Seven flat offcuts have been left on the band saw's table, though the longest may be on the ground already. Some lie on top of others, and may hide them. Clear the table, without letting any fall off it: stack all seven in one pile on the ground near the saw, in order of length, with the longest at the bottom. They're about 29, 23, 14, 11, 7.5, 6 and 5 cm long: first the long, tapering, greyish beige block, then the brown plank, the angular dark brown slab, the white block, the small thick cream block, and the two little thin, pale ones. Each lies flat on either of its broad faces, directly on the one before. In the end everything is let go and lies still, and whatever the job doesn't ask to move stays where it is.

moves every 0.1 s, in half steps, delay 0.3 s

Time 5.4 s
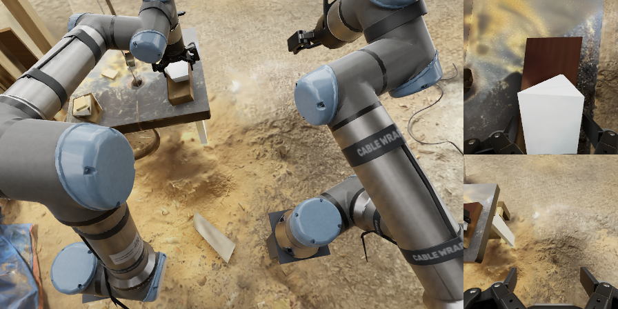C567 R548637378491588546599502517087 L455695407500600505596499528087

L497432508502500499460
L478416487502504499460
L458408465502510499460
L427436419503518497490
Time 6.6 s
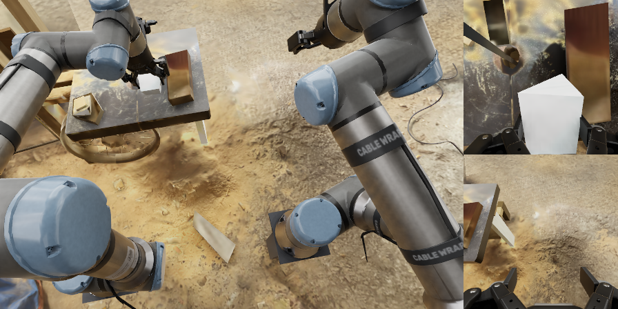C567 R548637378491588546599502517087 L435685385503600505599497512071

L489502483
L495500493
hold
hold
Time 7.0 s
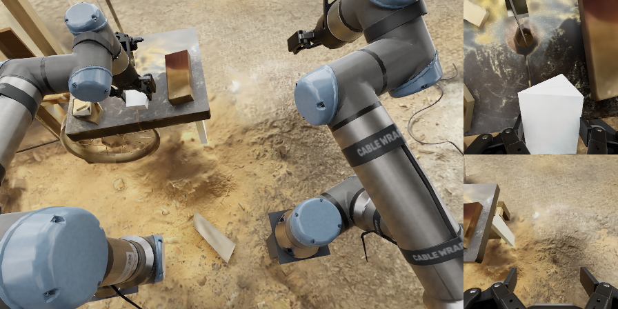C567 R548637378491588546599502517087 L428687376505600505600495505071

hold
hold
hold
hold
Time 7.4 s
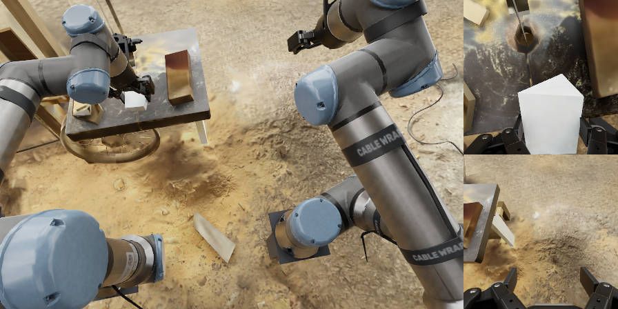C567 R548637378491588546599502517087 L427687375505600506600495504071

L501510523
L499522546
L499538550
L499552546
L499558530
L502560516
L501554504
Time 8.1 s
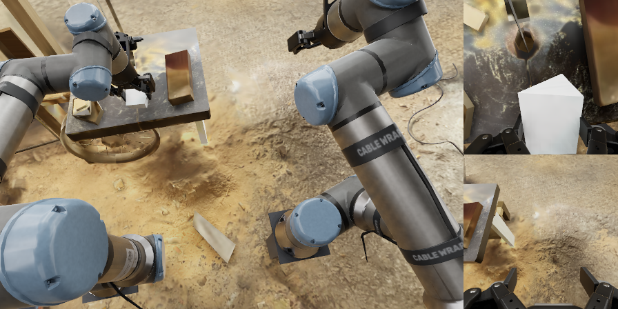C567 R548637378491588546599502517087 L427689379505600506600495504071

L502548499
L501534497
L501524497
L501514497498498501516
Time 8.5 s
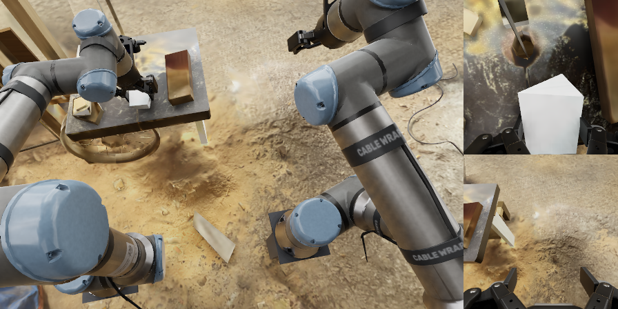C567 R548637378491588546599502517087 L427696382505600506600495504071

L501510497498498501516
L501506497500500500516
L501504497500500500516
L501504497500500500516
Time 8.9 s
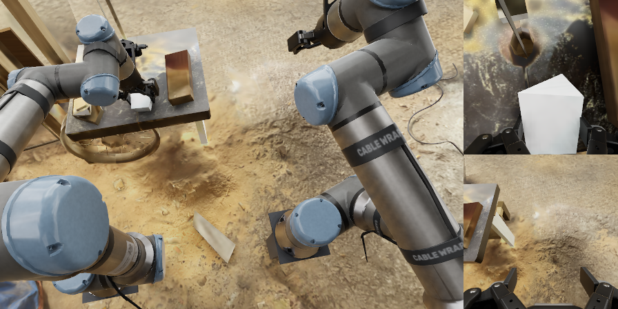C567 R548637378491588546599502517087 L427699381505600506600495504071

L501502497500500500505
hold
hold
hold
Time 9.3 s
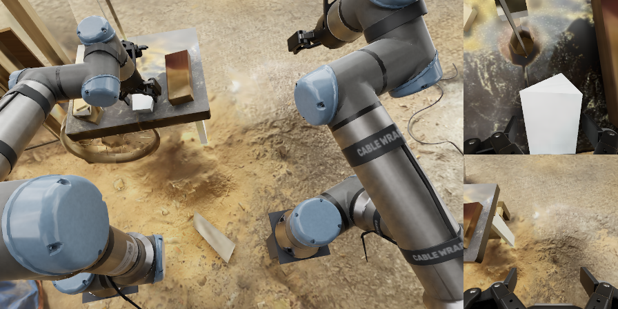C567 R548637378491588546599502517087 L427699381505600506600495505087

hold
L497466499
L495434498
L512402504497500499500
L530382511496498495500
L581416535491494488500
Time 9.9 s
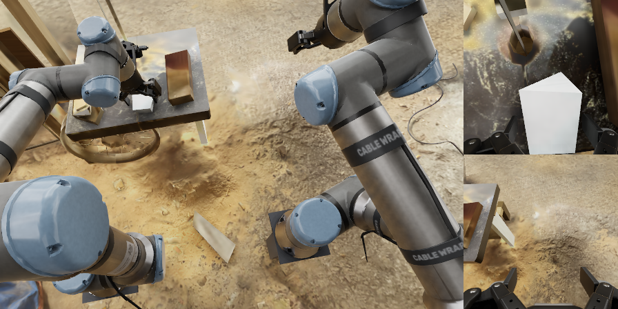C567 R548637378491588546599502517087 L427699381505600506600495505087

L626454555484490481500
L640488597479486474500
L642510633475484471500
L611514649476486473500
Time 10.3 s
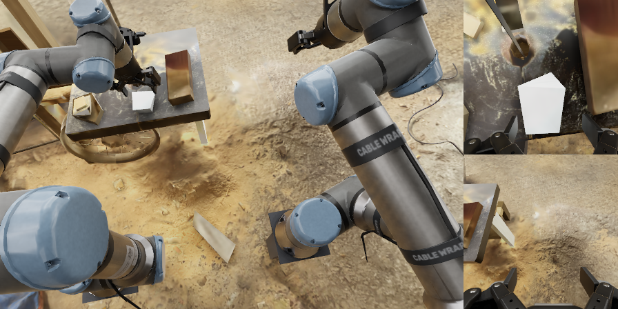C567 R548637378491588546599502517087 L431687382507600504600493506087

L581512655480488476500
L551508617485492484500
L529506579492494490500
L516504545495496493500
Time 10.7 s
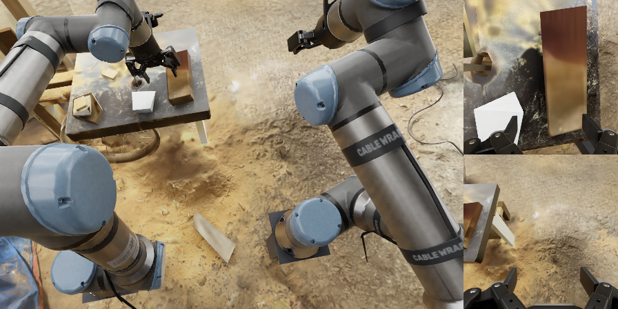C567 R548637378491588546599502517087 L447686396518598496598483513087

L507502523
L504502511
L500500506
hold
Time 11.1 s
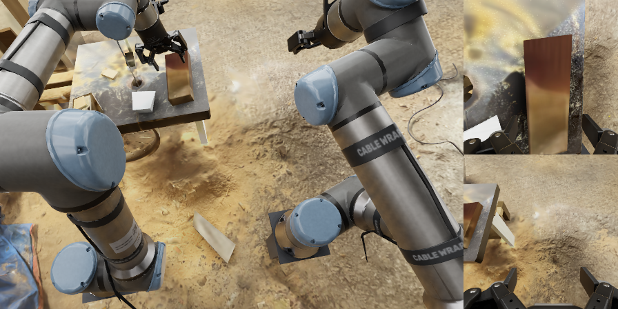C567 R548637378491588546599502517087 L451687407523597492596478516087

hold
hold
hold
hold
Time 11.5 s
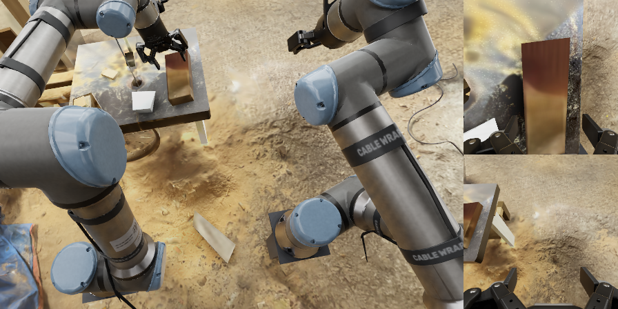C567 R548637378491588546599502517087 L452687409524597492596477517087

hold
L504518494
L508538493
L512552491
L516562491
L518566491
L519566493
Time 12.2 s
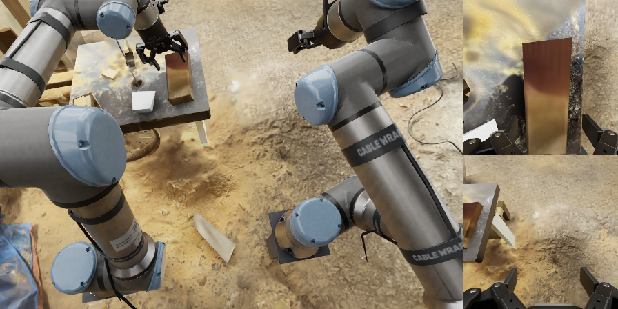C567 R548637378491588546599502517087 L452689408524597492596477517087

L517560493
L515554494
L511540496
L507526497
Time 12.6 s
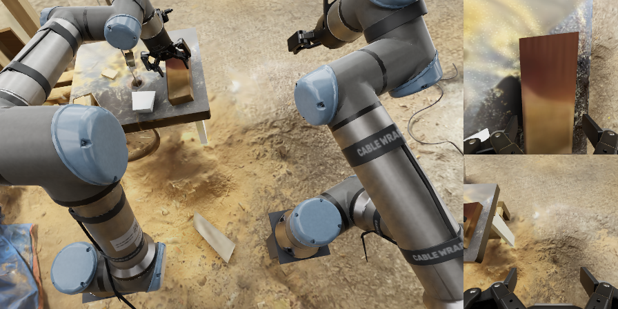C567 R548637378491588546599502517087 L454696408524597492596477517087

L506516498
L504508499
L504506499
L504504499
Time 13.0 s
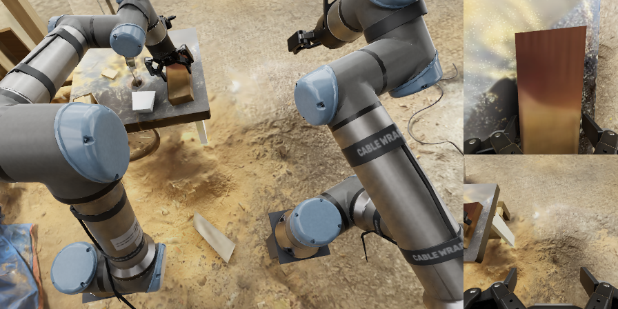C567 R548637378491588546599502517087 L455701407524597492596477517087

L504502499
hold
hold
hold
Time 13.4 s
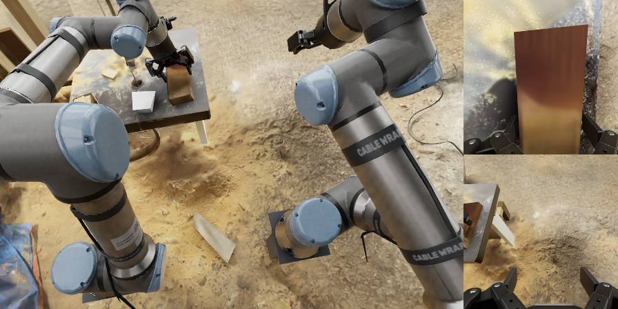C567 R548637378491588546599502517087 L455702407524597492596477517087

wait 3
L498498501
L498496501500500500460
L498494501500500500460
L498492501500500500460
L499490503
L498460505501500502460
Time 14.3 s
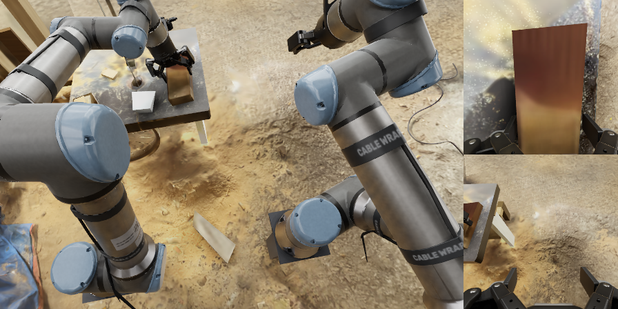C567 R548637378491588546599502517087 L455702407524597492596477517087

L497432510501500502460
L503410486501498502460
L510396461503494501460
L525416406503490501490
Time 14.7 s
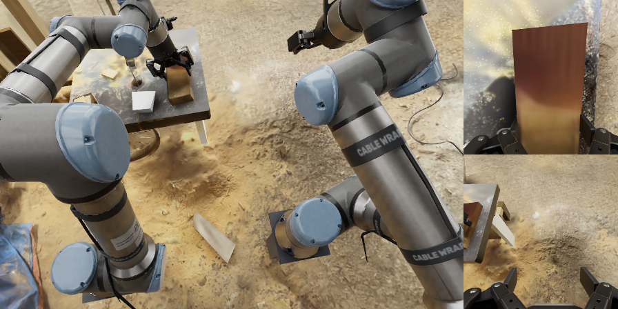C567 R548637378491588546599502517087 L455701407524597491596478517077

L539440360503486503490
L549466321503482503490
L556482301503480503490
L558490289503478503490
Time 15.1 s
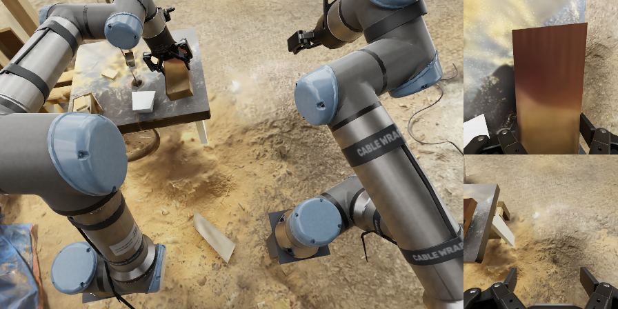C567 R548637378491588546599502517087 L456691402524597492596478519077

L558494285503478503490
L559496280503478503490
L559498280503478503490
L560506280503478503490
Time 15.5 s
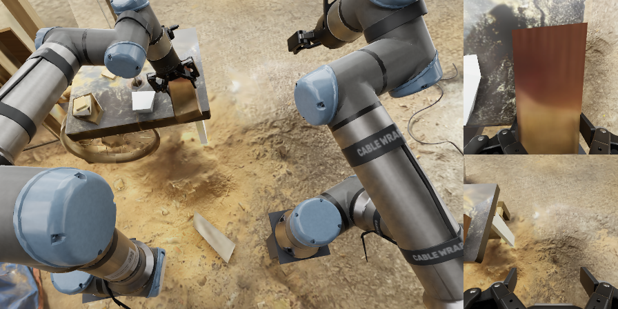C567 R548637378491588546599502517087 L463687379523597494594479526077

L561512282504476505490
L560538289506474504490
L561562297506472504490
L559602324506472504490
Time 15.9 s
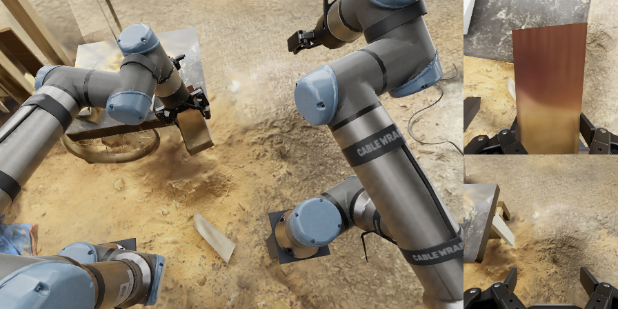C567 R548637378491588546599502517087 L470687353522598497592480535077

L555634347506470504490
L547668386504472505490
L541690419503472503490
L534708450503474503490
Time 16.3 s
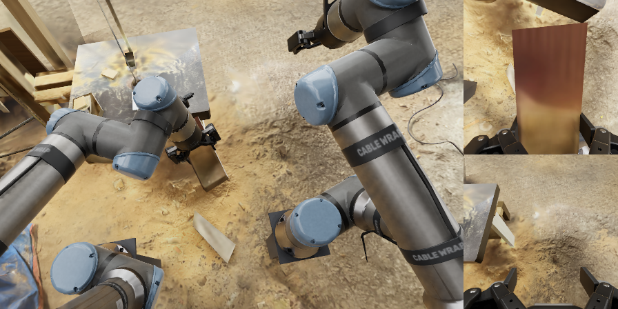C567 R548637378491588546599502517087 L478695328520598501587481545077

L528716474503476503490
L525720488503476503490
L522722496503476503490
L522724500503478503490
